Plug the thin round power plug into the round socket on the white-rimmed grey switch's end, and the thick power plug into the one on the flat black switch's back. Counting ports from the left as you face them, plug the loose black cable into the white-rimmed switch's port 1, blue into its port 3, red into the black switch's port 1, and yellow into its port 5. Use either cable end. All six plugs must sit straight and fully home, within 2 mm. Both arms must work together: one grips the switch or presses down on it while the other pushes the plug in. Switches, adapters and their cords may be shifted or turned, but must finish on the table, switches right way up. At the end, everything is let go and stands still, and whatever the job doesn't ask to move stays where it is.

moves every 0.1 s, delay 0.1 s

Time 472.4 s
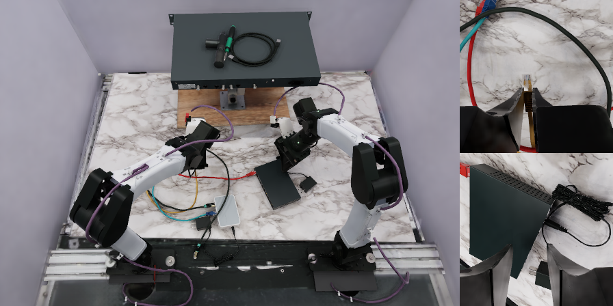C561 R548728365458591501571532563040 L471722366496584554600507498012

L546483508501539492490
L547482512504539491490
L547482514506540490490
L547483518508539490490
L546484520509539490490
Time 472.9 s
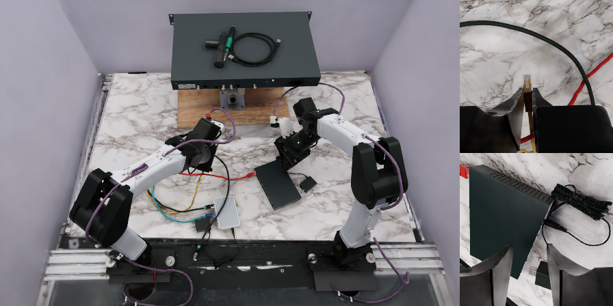C561 R548728365458591501571532563040 L482721364524585546590498456012

L546485524511538489490
L544485527513536489490
L544486526514533488490
L546486523516532487490
R498503497500503500500 L550488513516531486490
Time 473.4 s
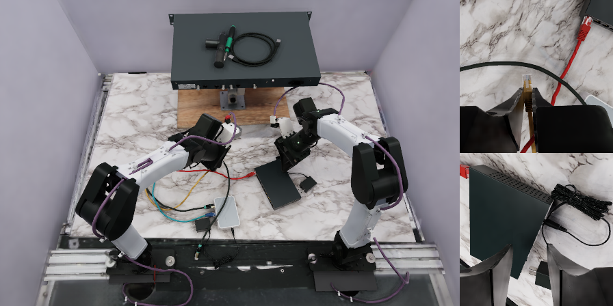C561 R548728365458591501571532563040 L493721366548580535565494424012

R497505495501506500500 L553491505515530486490
R496507490501508500500 L554496496514530487490
R496508487502508500500 L555504487512530488490
R496503488504507501500 L552509484511527489490
R494499490506506502500 L550508487510524489490
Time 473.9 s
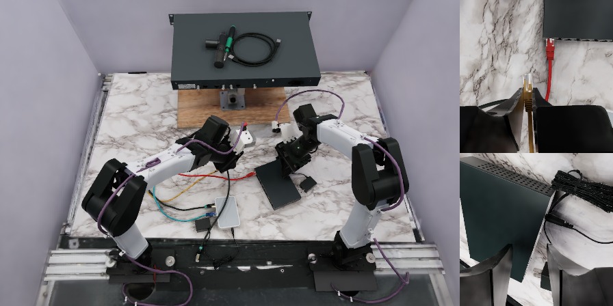C561 R549732360460592500577534555040 L507722362566571524537498407012

R492499492506505502500 L540514491508517491490
R491501492505503501500 L531520493506512492490
R492502496504502500500 L523523496504508494490
R493503499504500500500 L519522499503505495490
R496502500504500500500 L520516502503504495490
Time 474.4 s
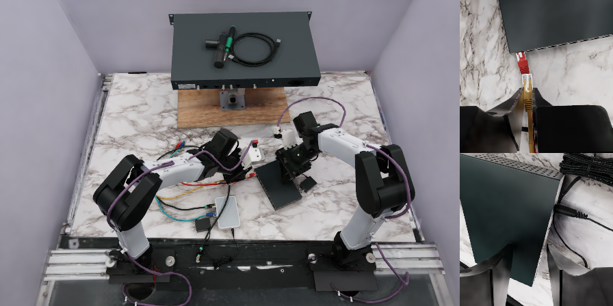C561 R548734356460592503579533552040 L513731357571569517524499403012

R497503500504500499500 L521514502503504495490
R497503498503499499500 L519509502503503496490
R497501499503499499500 L515508501501503497490
R497501499503499500500 L511508499
R497501499503499500500 L509509499
